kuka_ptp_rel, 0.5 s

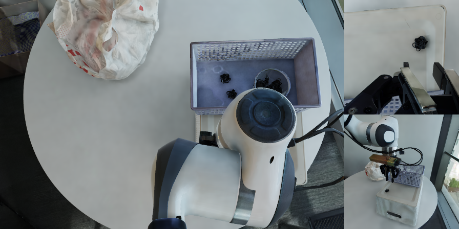R joints -12 0 2 -129 1 128 -5, 509 -92 238, -2 2 -100, 12 99 2, 40. Camera 447 -10 933, 19 6 -98, -2 -100 -7

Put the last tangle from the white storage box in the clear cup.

PTP_REL {A1 0.26, A2 3.05, A3 0.13, A4 -2.74, A5 -0.16, A6 5.36, A7 0.49}
GRIP(40.3)
